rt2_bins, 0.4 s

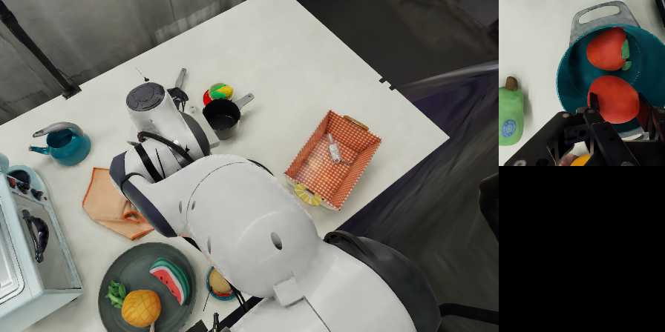R 643 -154 93, 1 0 -100, -98 22 -1, 39. Camera 297 -62 858, 27 -28 -92, -71 -71 1

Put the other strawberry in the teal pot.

0 128 128 128 129 127 127 253
